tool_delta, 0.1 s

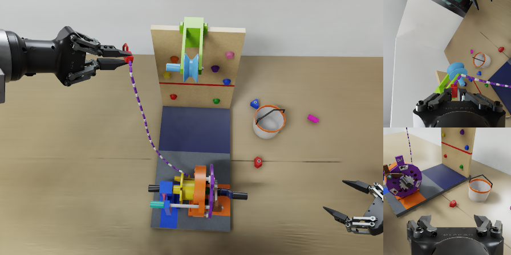R 332 736 190, -60 58 55, 68 0 74, 82. L -119 457 367, 76 51 39, -31 82 -48, 13. Camera 913, 0 90 45, 100 0 0

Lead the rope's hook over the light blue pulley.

R500500500500500500501 L546495538522517506487
